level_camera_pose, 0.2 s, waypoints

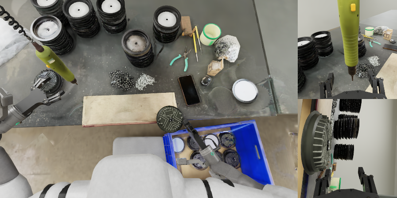R 210 778 100, -53 5 84, -14 -99 -3, 57. L -325 613 214, 67 15 73, 74 0 -67, 72. Camera 856, 5 96 26, 100 -5 0
R552695275447505584486401497057 L419653304567515573574500433072

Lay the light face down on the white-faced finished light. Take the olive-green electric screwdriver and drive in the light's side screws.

R547709261463501593499400500056 L422653304569513571571500430072
